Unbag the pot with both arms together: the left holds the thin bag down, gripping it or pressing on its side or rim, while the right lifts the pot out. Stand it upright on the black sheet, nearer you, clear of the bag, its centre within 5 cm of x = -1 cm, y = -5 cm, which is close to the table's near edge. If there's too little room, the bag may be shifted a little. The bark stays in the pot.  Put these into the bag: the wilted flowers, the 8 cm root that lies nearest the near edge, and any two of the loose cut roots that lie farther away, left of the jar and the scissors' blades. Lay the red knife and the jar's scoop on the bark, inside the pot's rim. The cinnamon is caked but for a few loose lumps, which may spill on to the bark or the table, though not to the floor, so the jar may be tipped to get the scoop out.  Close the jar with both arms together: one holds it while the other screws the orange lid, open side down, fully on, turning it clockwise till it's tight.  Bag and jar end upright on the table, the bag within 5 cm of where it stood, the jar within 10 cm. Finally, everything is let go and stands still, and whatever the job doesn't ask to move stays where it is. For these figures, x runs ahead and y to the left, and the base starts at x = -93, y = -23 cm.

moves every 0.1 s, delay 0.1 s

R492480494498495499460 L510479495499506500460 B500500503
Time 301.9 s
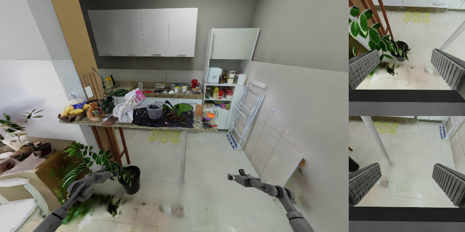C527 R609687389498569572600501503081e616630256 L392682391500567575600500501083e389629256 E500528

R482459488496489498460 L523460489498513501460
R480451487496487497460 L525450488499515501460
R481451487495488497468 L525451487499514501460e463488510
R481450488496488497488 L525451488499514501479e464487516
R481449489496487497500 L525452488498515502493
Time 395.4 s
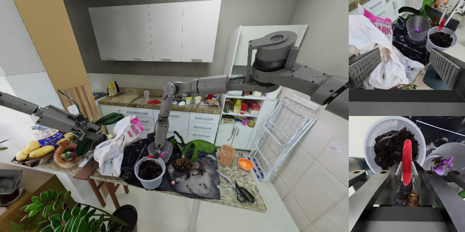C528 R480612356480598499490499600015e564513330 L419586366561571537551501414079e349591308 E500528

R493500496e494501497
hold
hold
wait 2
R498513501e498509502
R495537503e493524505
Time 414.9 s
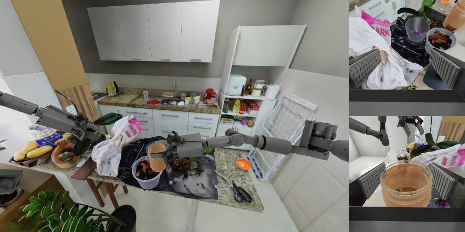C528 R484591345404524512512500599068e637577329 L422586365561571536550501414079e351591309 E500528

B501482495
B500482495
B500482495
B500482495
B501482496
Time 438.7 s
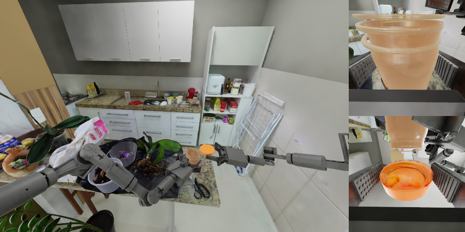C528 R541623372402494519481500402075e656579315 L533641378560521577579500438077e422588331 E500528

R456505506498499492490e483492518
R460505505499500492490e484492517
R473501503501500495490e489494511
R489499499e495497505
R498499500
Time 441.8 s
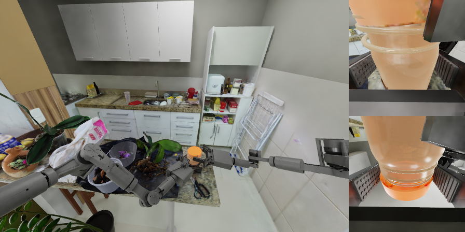C528 R527627373402485516483500401075e645590317 L535641376561521576578500438077e422588331 E500528

R498506501501501509490
R499504501500501505490
hold
hold
hold
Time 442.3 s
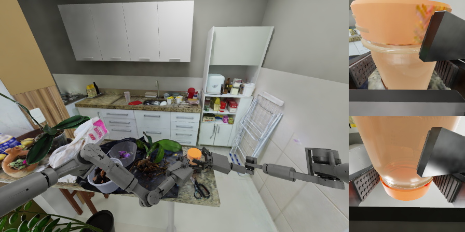C528 R527629373404476517483500402075e638599316 L534641376561521576578500438077e422588331 E500528

R500500500500500500514
R500500501500500500506
R500499500500500500505
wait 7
R505498499501499498500
R511495499502498497500
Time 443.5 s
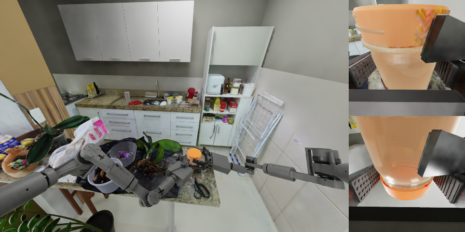C528 R527629373404476517483500402077e638598316 L534641376561521577578500438077e422588331 E500528

R514494498503498497500
R513494498502498497500
R513494498502498498500
R508496499
R508490498505496494500
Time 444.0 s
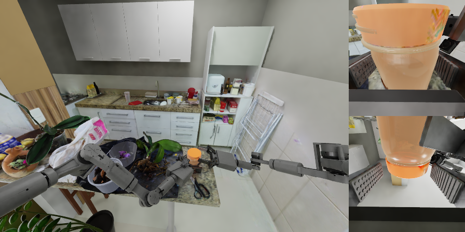C528 R534627372403480513486505401077e644592317 L534641376561521577578500438077e422588331 E500528

R511482497509492489500
R509480500511490488500
R503484500511490488500
R500489501510490488500
R499495501510490487500
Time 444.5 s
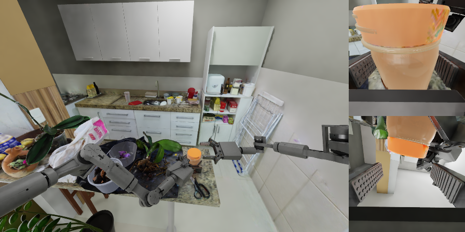C528 R537620370400501493507523403077e646575323 L534641376561521577578500438077e422588331 E500528

R497497501511491487500
R498497501511491488500
R498497501510490488500
R497497501510490488500
R497498501511490488500
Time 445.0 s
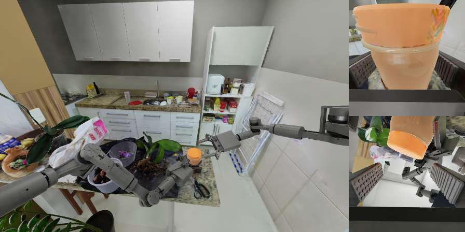C528 R537620371406528479530537412077e641560330 L534641376561521577578500438077e422588331 E500528

R497498501511490488500
R496498501510490488500
R496498501510490488500
R496499501511490488500
R495498501511490488500
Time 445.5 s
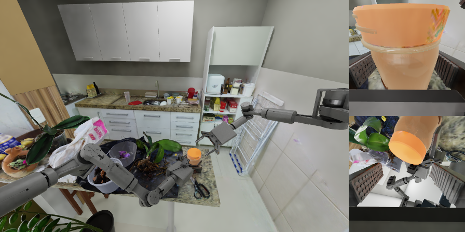C528 R536620371420553471555543428077e633548335 L534641376561521577578500438077e422588331 E500528

R495499501510490488500
R495499500510490488500
R495499500510490488500
R495499501510490488500
R494499501511490488500
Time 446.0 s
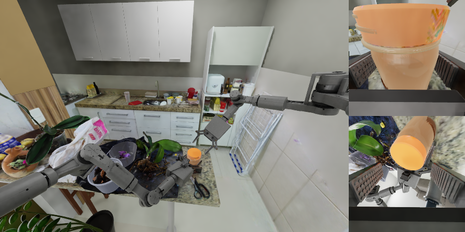C528 R535621372438573470574540445077e623537338 L534641376561521577578500438077e422588331 E500528

R494499500511490488500
R495500500510490488500
R495500501510490489500
R496499501506494493500
R497499500506494493500
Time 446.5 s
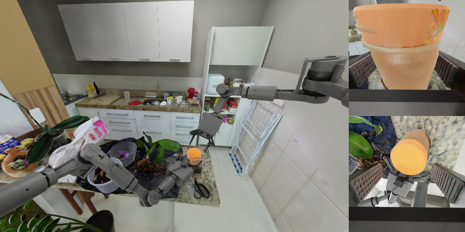C528 R532621373460588476589531466077e611528339 L534641376561521577578500438077e422588331 E500528

R497500501508492490500
R498501500505495493500
R496500500506494493500
R497499501509492490500
R496499499506494493500
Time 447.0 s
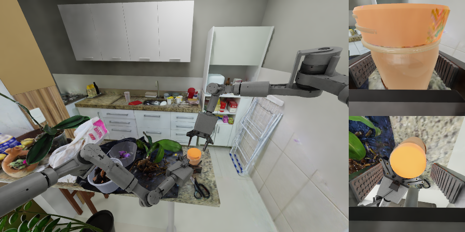C528 R532621373477596484596520480077e603523339 L534641376561521577578500438077e422588331 E500528

R496499499506494493500
R496501500509492489500
R498500502506494492500
R496500500505493493500
R497500502508492490500
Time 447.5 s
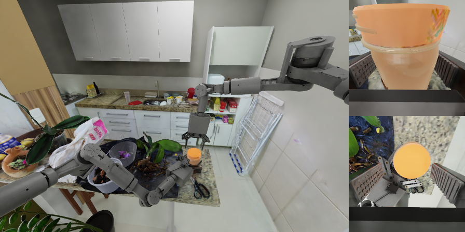C528 R531621374495600495600505494077e591517337 L534641376561521577578500438077e422588331 E500528

R496499500506494493500
R498499499502498498500
hold
hold
hold
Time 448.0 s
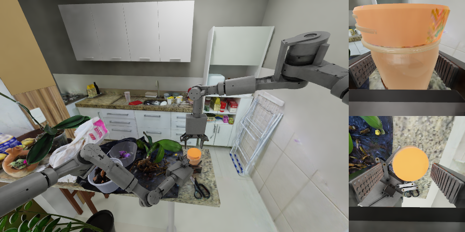C528 R529621373501600500600499501077e587516336 L534641376561521577578500438077e422588331 E500528

hold
R502504499e502501501
R505512498e506504502
R507514498e507505503
R504508499e504502501
R501502500
hold
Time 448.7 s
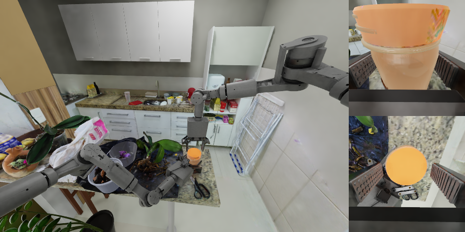C528 R531625373501600500600499500077e588517337 L534641376561521577578500438077e422588331 E500528

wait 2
R500501500
R500503499
R500504499500500501500
R500504500
R500504500
R500504499
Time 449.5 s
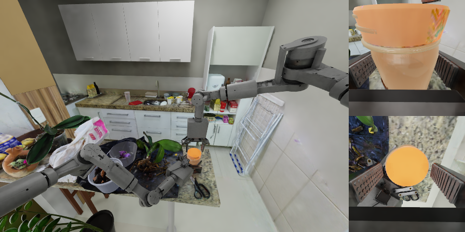C528 R531627373500600500600500500077e589518337 L534641376561521577578500438077e422588331 E500528

R500504499
R500504500
R500504500
R500504500
R500504500
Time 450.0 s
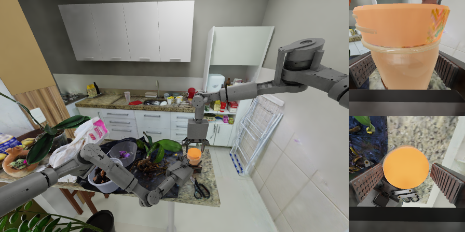C528 R531628373500600500600500500077e589519337 L534641376561521577578500438077e422588331 E500528

R500504500
R500504500
R500504500
R500505500
R500500500
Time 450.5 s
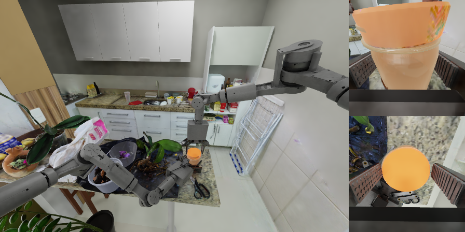C528 R531630374500600501600500500079e589519337 L534641377561521577579499438077e422588331 E500528

R500500500
hold
hold
R500501500500500500492
R500501500500500500492
R500501500500500500492
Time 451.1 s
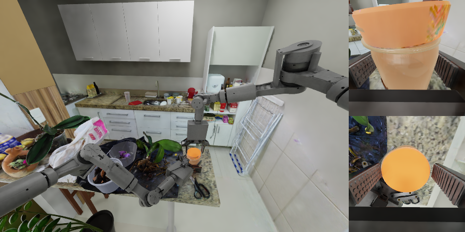C528 R530629374499600501600501501076e589520337 L534641377560521577579500438077e422588331 E500528

R502500499500501500484
R502500499500501500484
R502501500500500499484
R501501500500500499484
R501501499500500500492
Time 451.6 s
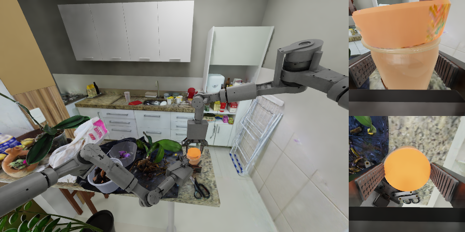C528 R530629374499600501600501501072e589519337 L534641377560521577579499438077e422588331 E500528

R501501499500500500492
R501501500500500500492
hold
hold
R501502499
R501502499
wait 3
R501500500499500499514
R501499499498500498509
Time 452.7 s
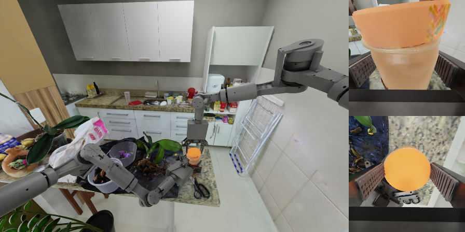C528 R530629374499600501600501501073e589519337 L534641377560521577579500438077e422588331 E500528

R501500499499500499507
hold
R500496500
R499491500
R499493500
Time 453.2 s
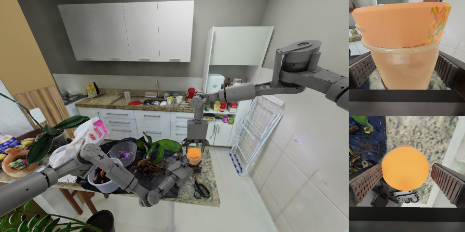C528 R531629373501600500600499500078e588520337 L534641377561521577579500438077e422588331 E500528

R500498501
hold
hold
R498500500
R497500500501500501500
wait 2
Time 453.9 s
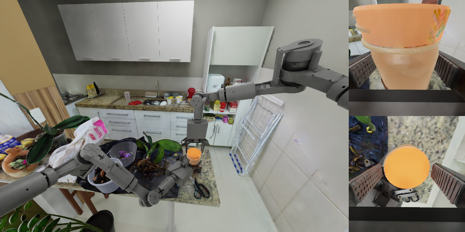C528 R530628373500600500600500501078e588519337 L534641377561521577579500438077e422588331 E500528

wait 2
R501500500
R502500501
R501502501
R500504500
R500504499
